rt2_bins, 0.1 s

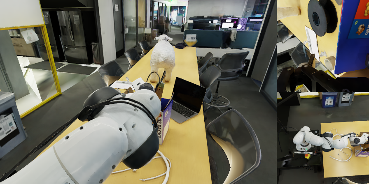R 909 -10 208, 81 27 -53, -56 5 -83, 88. Camera -7 -272 706, 85 27 -44, 30 -95 -1

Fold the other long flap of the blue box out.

0 128 128 124 128 128 128 0
